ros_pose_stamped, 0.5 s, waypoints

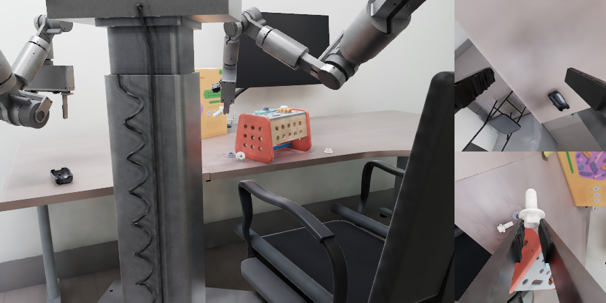R 525 -42 186, 49 16 -86, 85 11 51, 18. L 411 549 170, -2 2 -100, 4 -100 -2, 96. Camera -810 -273 369, 96 16 -24, 17 -99 -1
right_pose: {position: {x: 0.5245, y: -0.0422, z: 0.1864}, orientation: {x: 0.627, y: 0.731, z: 0.228, w: 0.142}}
right_gripper: {position: 0.0179}
left_pose: {position: {x: 0.4110, y: 0.5494, z: 0.1701}, orientation: {x: -1.000, y: -0.020, z: 0.010, w: 0.011}}
left_gripper: {position: 0.0959}

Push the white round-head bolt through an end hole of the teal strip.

right_pose: {position: {x: 0.6030, y: -0.1001, z: 0.2386}, orientation: {x: 0.361, y: 0.890, z: 0.171, w: 0.218}}
right_gripper: {position: 0.0000}
